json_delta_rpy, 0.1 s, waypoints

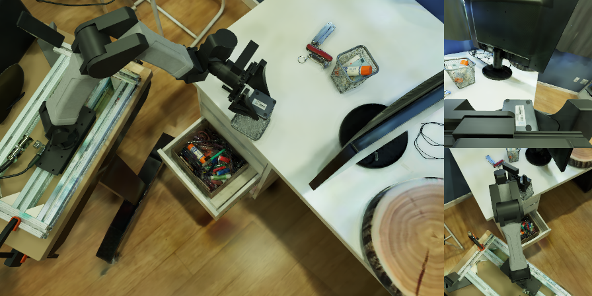R 435 302 111, 97 -11 -23, -6 -98 19, 70. Camera 508 -100 1031, -12 26 -96, 90 43 0

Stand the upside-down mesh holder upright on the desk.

{"arm": {"position": {"x": -20.7, "y": 20.4, "z": 35.9}, "rotation": {"roll": -10.9, "pitch": 7.3, "yaw": 2.9}, "grip": 0.40}}
